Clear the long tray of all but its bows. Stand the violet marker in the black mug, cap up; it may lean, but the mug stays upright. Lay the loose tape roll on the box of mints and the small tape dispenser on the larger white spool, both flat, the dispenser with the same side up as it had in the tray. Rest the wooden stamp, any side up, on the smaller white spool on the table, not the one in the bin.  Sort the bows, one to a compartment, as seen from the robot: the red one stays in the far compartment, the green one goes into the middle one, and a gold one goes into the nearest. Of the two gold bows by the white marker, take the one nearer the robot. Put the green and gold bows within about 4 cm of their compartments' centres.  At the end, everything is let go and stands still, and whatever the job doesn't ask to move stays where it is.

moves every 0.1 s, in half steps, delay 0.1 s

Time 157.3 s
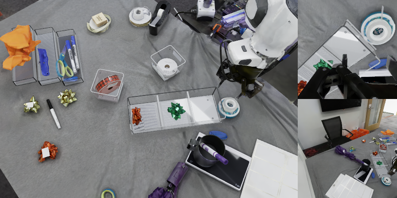C563 R564683357480598491580510440068e607534428

R416470512513466506500
R406474511513468506500
R400480510513468506500
R394484511513468506500
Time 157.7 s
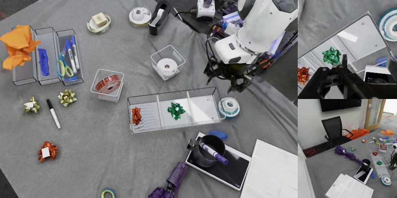C563 R553679358480598492588514456068e606534430

R412490509511476505500
R410498509513474506500
R406502509515472506500
R396502507517468506500
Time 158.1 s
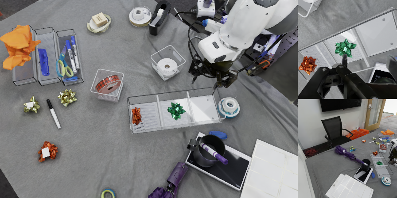C563 R541678359479598492594517469068e605535428

R388502506517466506500
R389504504517464506500
R391504503517466506500
R393506503517464506500
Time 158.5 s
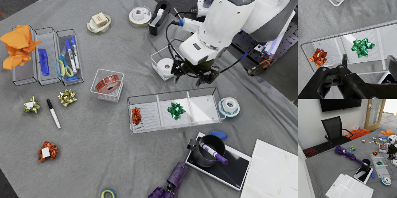C563 R526677360477597493597522487068e602537422

R391506501520464504500
R395506501518466504500
R391506499518466502500
R391506499518464502500
